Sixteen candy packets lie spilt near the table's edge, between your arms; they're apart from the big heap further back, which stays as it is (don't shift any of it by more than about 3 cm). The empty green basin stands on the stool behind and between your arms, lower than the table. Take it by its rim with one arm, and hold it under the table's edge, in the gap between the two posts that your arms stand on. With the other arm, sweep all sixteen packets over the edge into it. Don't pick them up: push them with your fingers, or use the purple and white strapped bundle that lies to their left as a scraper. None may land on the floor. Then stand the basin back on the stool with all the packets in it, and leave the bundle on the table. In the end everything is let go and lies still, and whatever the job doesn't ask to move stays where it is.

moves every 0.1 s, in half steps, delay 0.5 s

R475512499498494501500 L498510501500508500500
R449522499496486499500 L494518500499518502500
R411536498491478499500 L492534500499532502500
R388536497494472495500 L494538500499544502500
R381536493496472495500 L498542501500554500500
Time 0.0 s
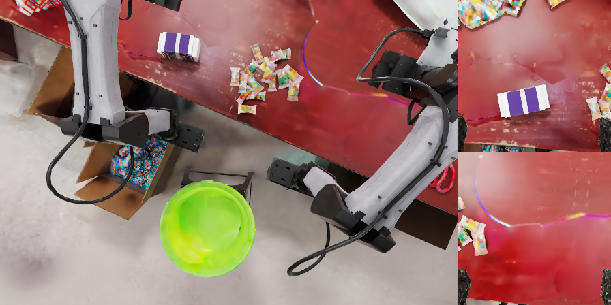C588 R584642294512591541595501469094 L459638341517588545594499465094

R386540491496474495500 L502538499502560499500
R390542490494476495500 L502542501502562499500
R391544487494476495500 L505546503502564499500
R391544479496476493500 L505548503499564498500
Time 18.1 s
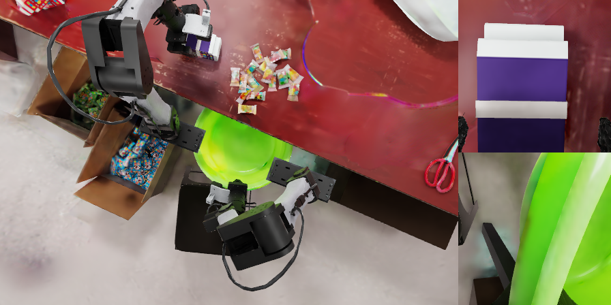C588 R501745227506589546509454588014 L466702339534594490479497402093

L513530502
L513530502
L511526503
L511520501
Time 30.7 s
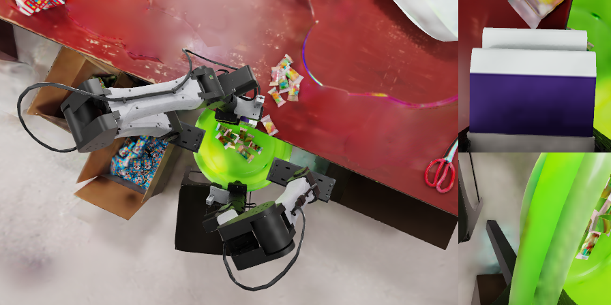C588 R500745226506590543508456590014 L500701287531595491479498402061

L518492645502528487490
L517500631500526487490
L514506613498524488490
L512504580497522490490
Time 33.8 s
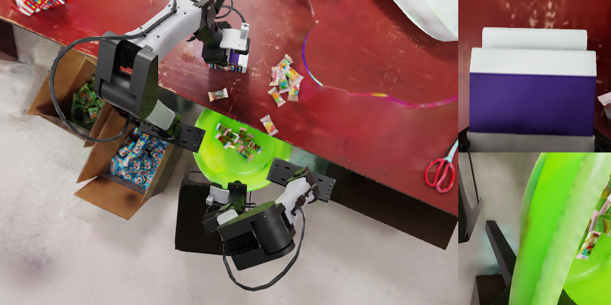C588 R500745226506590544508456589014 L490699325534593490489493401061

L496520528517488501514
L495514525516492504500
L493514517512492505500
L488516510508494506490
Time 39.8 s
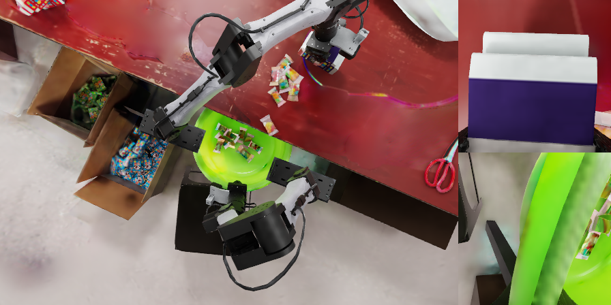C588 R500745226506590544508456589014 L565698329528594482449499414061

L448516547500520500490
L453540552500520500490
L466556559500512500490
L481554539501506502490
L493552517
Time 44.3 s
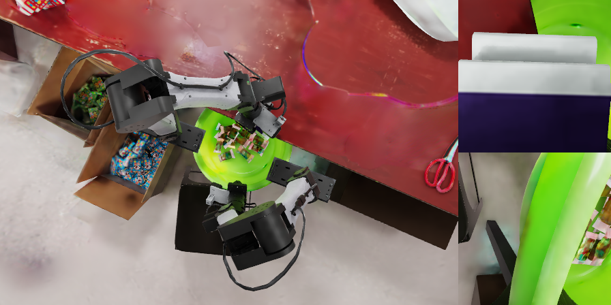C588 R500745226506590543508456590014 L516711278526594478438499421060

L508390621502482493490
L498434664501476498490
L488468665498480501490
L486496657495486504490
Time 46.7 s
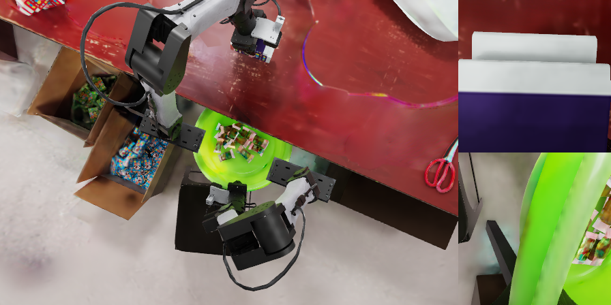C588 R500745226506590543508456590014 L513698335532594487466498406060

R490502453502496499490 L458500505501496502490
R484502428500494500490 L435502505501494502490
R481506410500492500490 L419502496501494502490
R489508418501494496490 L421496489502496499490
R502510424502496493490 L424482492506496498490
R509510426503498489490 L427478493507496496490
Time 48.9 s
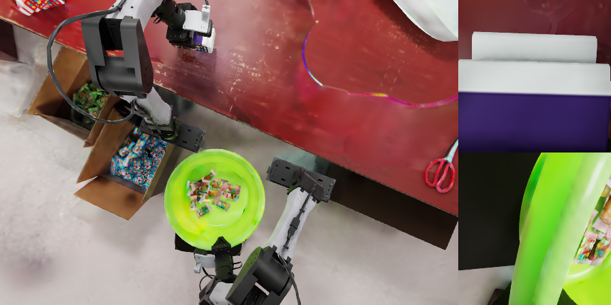C588 R485745172489590542488457589014 L465701342534594494484499401060

R518518442507476488490 L487550477
R519516446509476489490 L493550483
R516516449511476488490 L500548485
R516532470510482491490 L500536485
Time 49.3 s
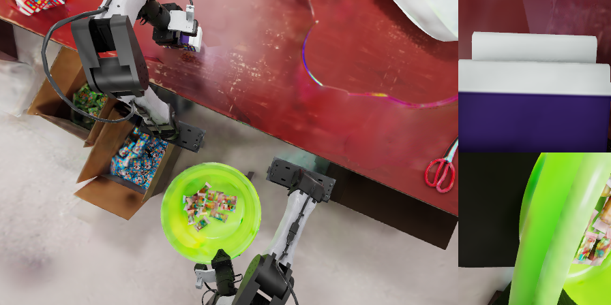C588 R485746160486590541480457588014 L455702343535594496486501401060

R519540494510488491490 L500524487
R518544511510492491490 L500516485
R514538512508496493490 L500514481
R512534505506496494490 L500514479
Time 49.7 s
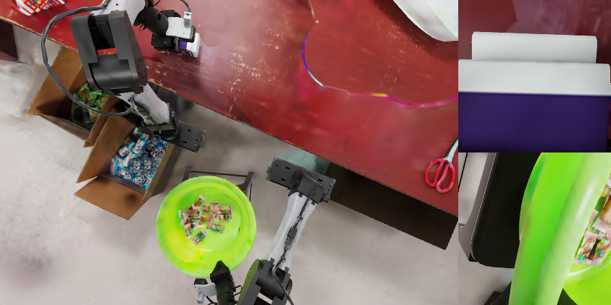C588 R484747149483590539471458586014 L453707341535594494485499401060

R509532501505496494490 L500514479494500502490
R508534500503496495490 L500512481
R508534500 L499506490
R507536496 L499502496
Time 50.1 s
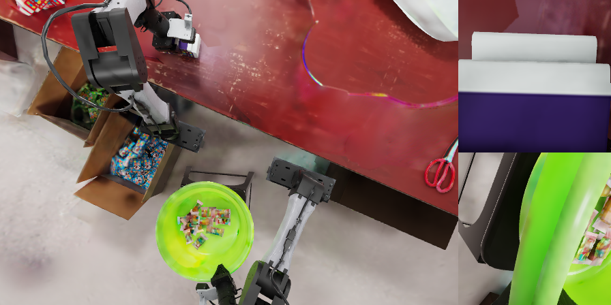C588 R485751146482590540465456583014 L453709342535594495485501401060

R506538494 L499502496
R504534493 L499502496
R503526491 L499502496
R502520487 L499502496
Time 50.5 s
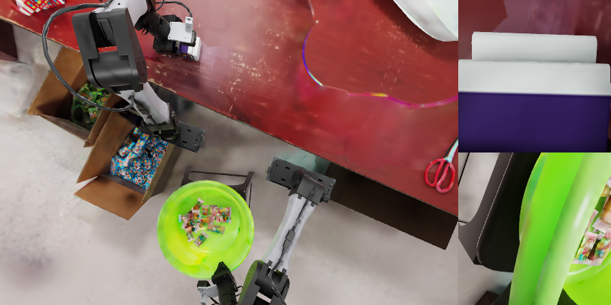C588 R486753148483589541465455582014 L453711340535593493485499401060

R502518485 L499502496
R500518485 L499502496
R502518485 L497502497
R502518487 L497502497
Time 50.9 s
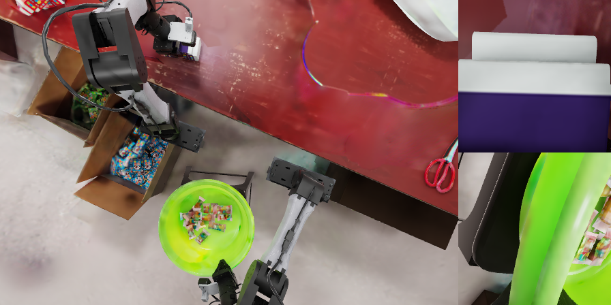C588 R486756149484589543464454581014 L453711340535593493485499401060

R503514491 L497502497
R505508494
R505504494
R505504494
R505504494
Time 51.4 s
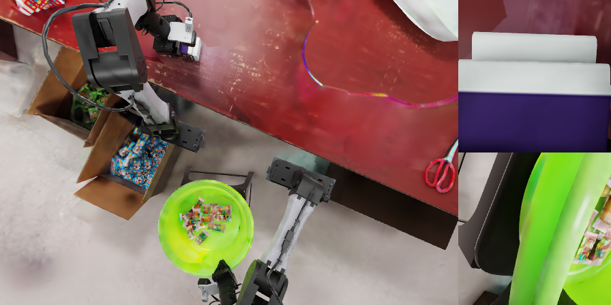C588 R486757148484589542464455581014 L453711340535593494485499401060

R505502496
R505502496
R505502496
R505502496
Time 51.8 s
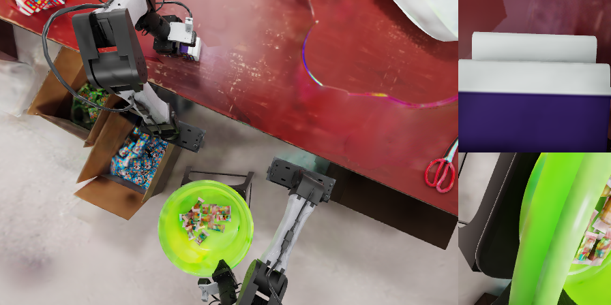C588 R486758148483589542463455581014 L453711340535593494485499401060

R506502498
R506502498
R506502498
R506502498
R506502498
R504502499
R504502499
R504502499499502498538 L499500498498500501527
R504502499499502498538 L499500498498500501527
R504502499499502498527 L502498501500500500517
L505492509
R498504499 L507492510
R498504499 L505492511
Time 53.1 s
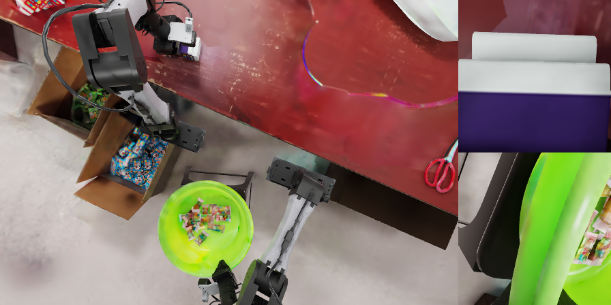C588 R486758147483589542463455581019 L453711339534594494485499401065

R500486494 L501474510
R503470489 L497458511
R507444481 L489432512
R511422476 L485412511505500496500
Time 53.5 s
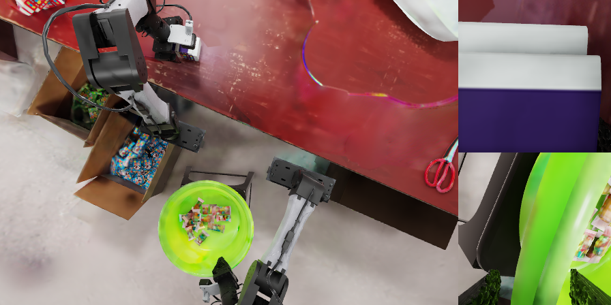C588 R487757147483589543462454580051 L452712338532594492485497401086

R513398473493502498500 L477396507505500496500
R513376475487502498500 L475392501505502496500
R506350477478504496500 L476394497503504495500
R501338483473504494500 L474398491501504496500
R501382491479502494500 L484426490501506496500
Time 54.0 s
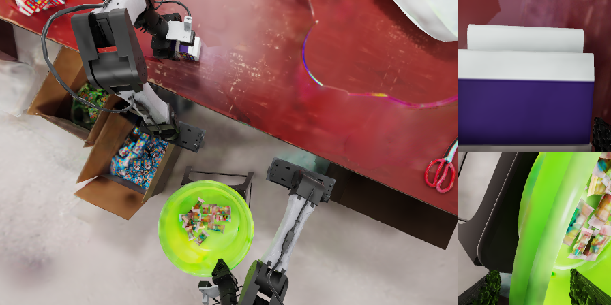C588 R486755146484589543462454580051 L451708339532594491486496401086

R504434501490502495500 L496454487501506496500
R505478511498502494500 L504476484501506496500
R505494517500502494500 L504480493503504497500
R502494514 L504482499505504496500
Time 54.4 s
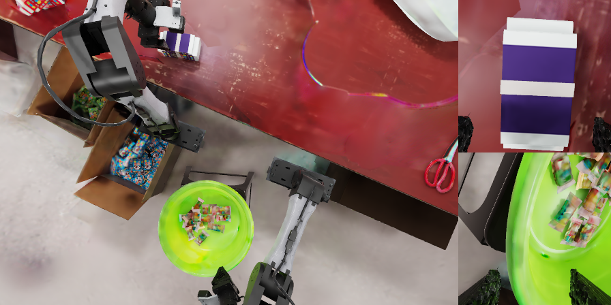C588 R488740143485591539461458582051 L447693342532594494488498401086

R502494512 L502482501508504498500
R496486501 L501482504508504498500
R494482494494502502500 L502486506508502498500
R493482490494500502500 L502490506
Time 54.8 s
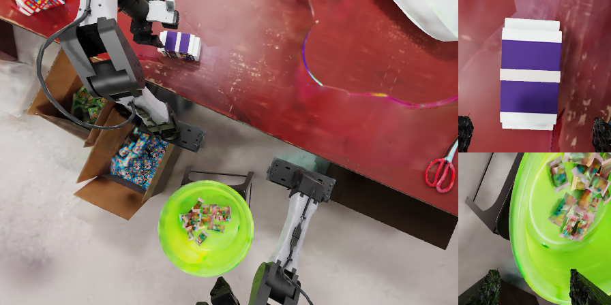C588 R488729141485593533461464585051 L445688340533594491487495401086

R495486491 L501498504
R496492493
R496496495
R497498497
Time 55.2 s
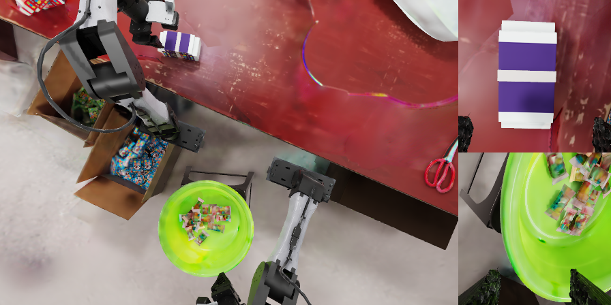C588 R489731143488593536461463584051 L445687340533594492485497401086

R497498497
R497498497
R497498497
R499498496
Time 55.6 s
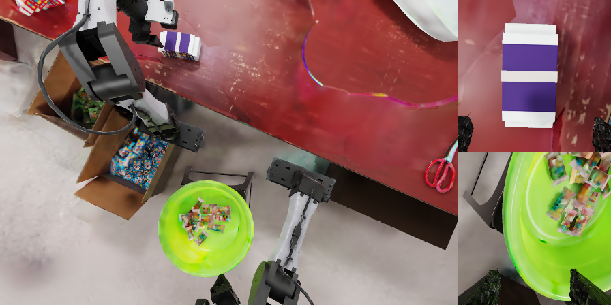C588 R489729143488593534461464585051 L445686340534594493485498401086

R499498496
R499498496
R499498496
hold
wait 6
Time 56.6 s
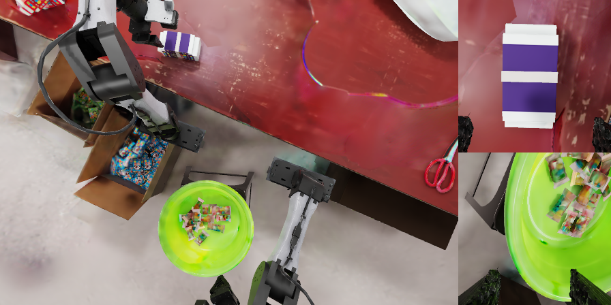C588 R488728142488594533461465585051 L445686340534594493485498401086

hold
hold
hold
hold
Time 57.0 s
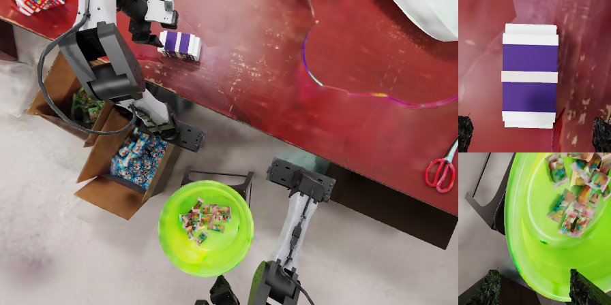C588 R488728142488594533461465585051 L445686340534594493485498401086

hold
hold
hold
hold
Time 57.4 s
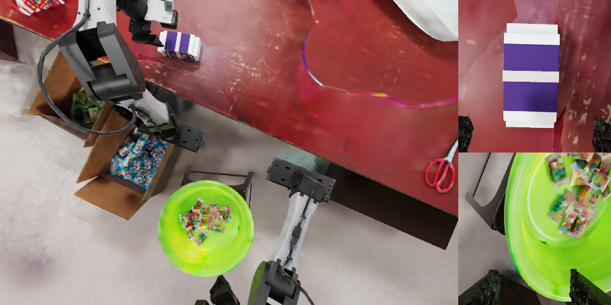C588 R488728142488594533461465585051 L445686340534594493485499401086

done
